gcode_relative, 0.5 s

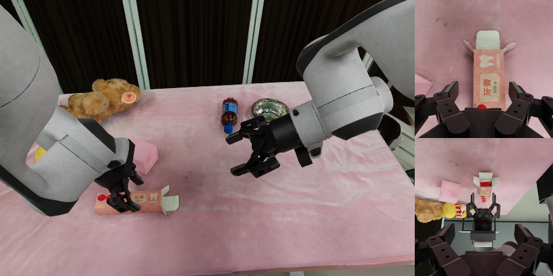R 415 -81 198, -6 86 -51, -100 -7 0, 85. L 406 160 42, 3 -42 -91, -100 -5 -1, 73. Camera -12 -18 725, 67 -1 -74, 0 -100 1

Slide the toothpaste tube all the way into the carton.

T2 G91 G1 X-1.1 Y15.7 Z53.5 A-0.2 B0.1 C0.1 S84.7
